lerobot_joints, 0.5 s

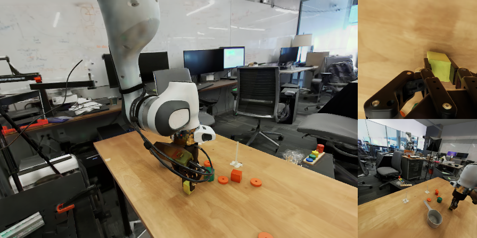R joints 2 33 3 -135 -10 168 -2, 487 53 27, 0 0 -100, -26 96 0, 28. Camera 209 -355 429, 51 80 -32, 83 -55 -6
{"j1.pos": 1.8, "j2.pos": 33.4, "j3.pos": 2.5, "j4.pos": -134.8, "j5.pos": -10.2, "j6.pos": 168.2, "j7.pos": -1.6, "grip.pos": 32}

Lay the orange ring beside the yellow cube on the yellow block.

{"j1.pos": -1.3, "j2.pos": 27.3, "j3.pos": 4.5, "j4.pos": -136.9, "j5.pos": -9.2, "j6.pos": 164.4, "j7.pos": -4.1, "grip.pos": 63}
